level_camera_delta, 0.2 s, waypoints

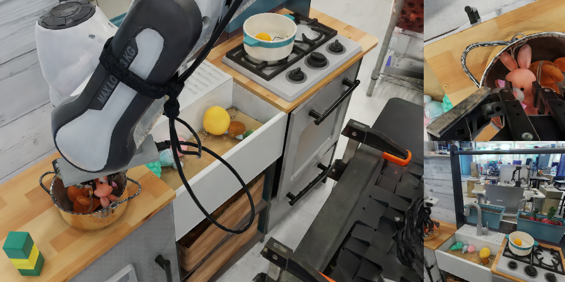R -191 617 481, -4 100 4, -91 -2 -42, 22. Camera 823, 0 72 69, 100 0 0

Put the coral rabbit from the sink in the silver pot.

R495500501501500501478
